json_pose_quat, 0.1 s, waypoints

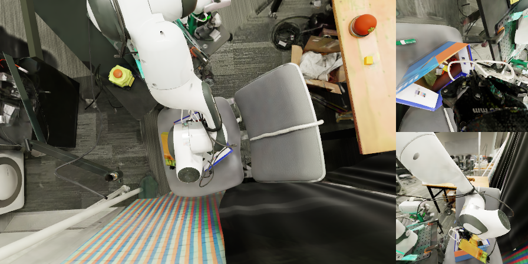R 402 -98 -77, -40 34 -86, -70 50 52, 6. Camera 508 -150 942, -7 6 -100, 65 76 0
{"arm": {"position": [0.402, -0.098, -0.077], "rotation": [0.105, 0.435, -0.859, -0.248], "gripper": 0.006}}

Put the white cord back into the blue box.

{"arm": {"position": [0.409, -0.092, -0.088], "rotation": [0.110, 0.422, -0.856, -0.279], "gripper": 0.000}}
